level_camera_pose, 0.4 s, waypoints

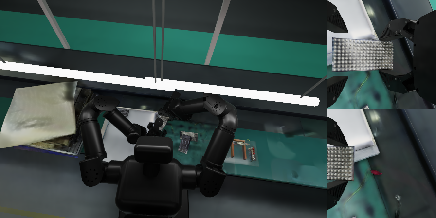R 38 1110 603, -12 96 26, 87 22 -45, 67. L -9 1130 527, 14 76 64, 87 22 -45, 83. Camera 1260, 2 86 51, 100 -2 0
R509777401488596526587522455067 L498783382514576564587522455083

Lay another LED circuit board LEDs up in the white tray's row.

R509777401489596526587522455056 L498783382514576564586522454055
